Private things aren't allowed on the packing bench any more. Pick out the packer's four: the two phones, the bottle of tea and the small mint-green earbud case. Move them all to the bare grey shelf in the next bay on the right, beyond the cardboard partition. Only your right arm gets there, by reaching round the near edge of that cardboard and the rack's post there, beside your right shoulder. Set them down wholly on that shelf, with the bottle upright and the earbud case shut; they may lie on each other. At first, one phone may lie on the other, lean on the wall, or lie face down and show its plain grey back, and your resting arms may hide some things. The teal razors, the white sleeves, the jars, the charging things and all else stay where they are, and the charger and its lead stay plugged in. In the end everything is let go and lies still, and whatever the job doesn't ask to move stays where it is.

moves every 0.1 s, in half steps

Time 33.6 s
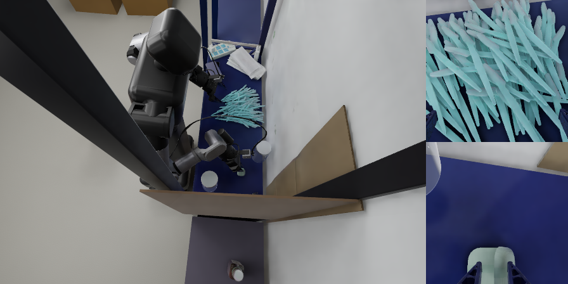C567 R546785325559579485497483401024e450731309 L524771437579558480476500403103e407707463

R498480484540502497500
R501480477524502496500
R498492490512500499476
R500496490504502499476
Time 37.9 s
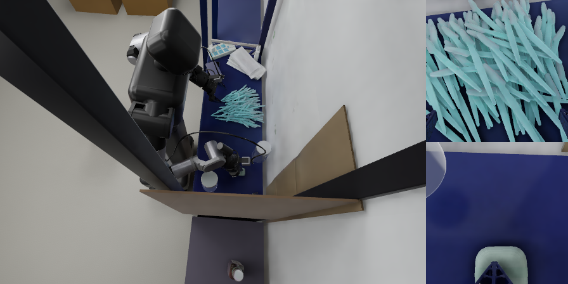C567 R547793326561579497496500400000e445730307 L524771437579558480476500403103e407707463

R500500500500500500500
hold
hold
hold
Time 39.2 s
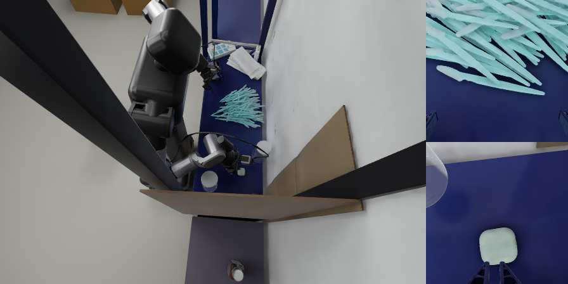C567 R541778325555583493481504402021e446730307 L517782463564564457440507420103e436681506

R482484519486516491540 L491534603521540518500
R466482514485514487539 L491526611524542521500
R458490514491512488526 L488514614526540525500
R462492515497512488511 L484504617530538524500
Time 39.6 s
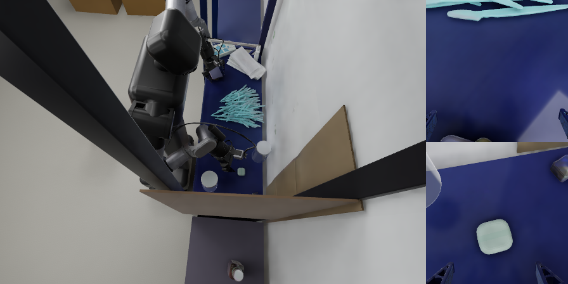C567 R536775327561576479470497405070e441732313 L514786485539580454419506442103e465665513

R482508512500510492500 L484486607530534524500
R500524510503508495500 L484474598530532524500
R518546496 L483460584527528520500
R528558487e517500486 L483454574527522518500
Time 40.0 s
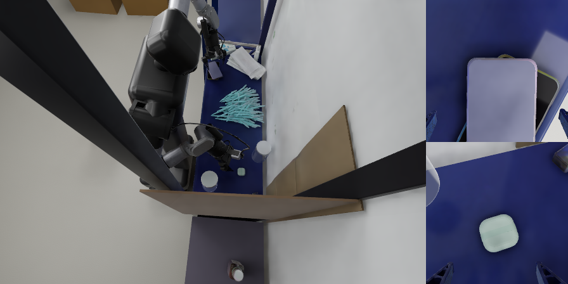C567 R537781328563575477465500406070e438732316 L509780504515593467407501462103e474655511

R527552483e520498481 L485470549522516513500
R523538484 L489486523514512509500
R512520491 L495518503507506504500
R504504493 L503540495
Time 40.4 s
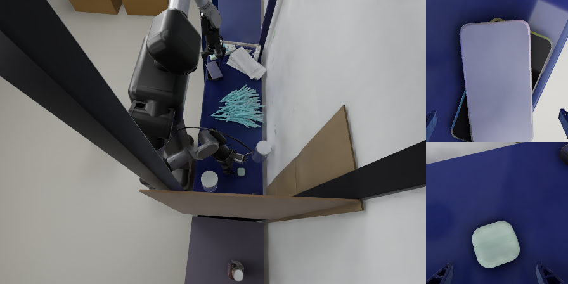C567 R540787326562575476465499406070e441732314 L507780509507597475405499469103e475652510

L503548487
L508544490501500498500
L509524494
L503506497
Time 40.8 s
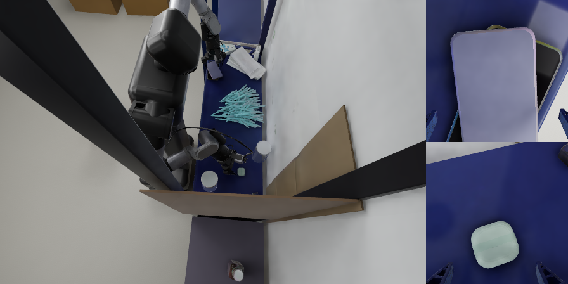C567 R540787326562575476465499406070e441732314 L507787507507597475405499469103e474660512

hold
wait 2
R511516495 L497512505500494500500
R523532493501500498500 L496524507500488498500
R522538489 L495528503500490500500
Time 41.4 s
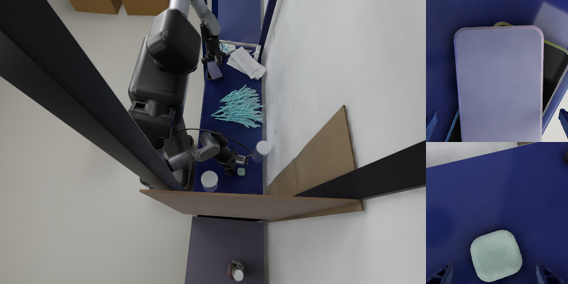C567 R543791325563574477466500406070e442732314 L507790508509597476406500465103e473662512

R518534490 L494524501
R515526494 L501520498
R512522497 L501518498
R506512499500500500460 L500510498500498500460
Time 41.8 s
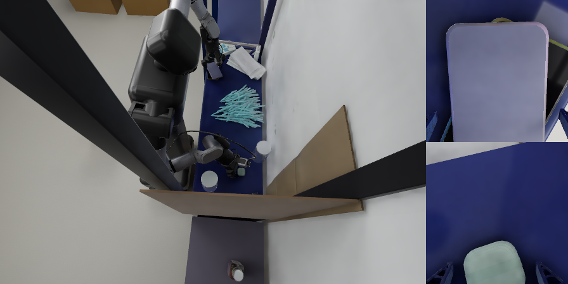C567 R546796324563574477466500406063e445733314 L507794508509597476407500464097e473666513

R500506500500500500460e506498492 L500504498500498500460
R498502500500500500460e504498493 L500502498500500500460
R498502500499500502460 L500500500500500500460
R499502502500500502460 L500500500500500500460
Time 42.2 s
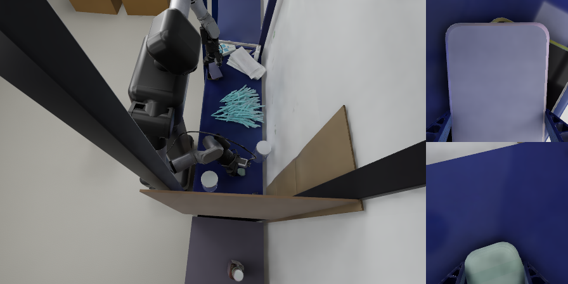C567 R546796323563574477465500406049e446733313 L507794508509597476407500463077e473666513

R499502502500498500460 L500500500500500500460
hold
hold
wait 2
R498478500 L501478496
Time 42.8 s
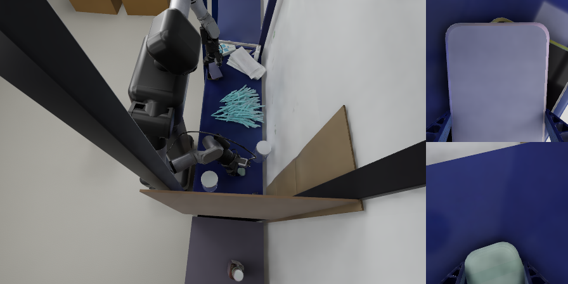C567 R546796324563574477466500406049e445732312 L507794508509597476407500463077e473665512

R498454500 L502456491
R505412497502500491490 L512450474498502500490
R507386486502502483490 L521454458494504501490
R497382478504502472490 L541456429488508501490
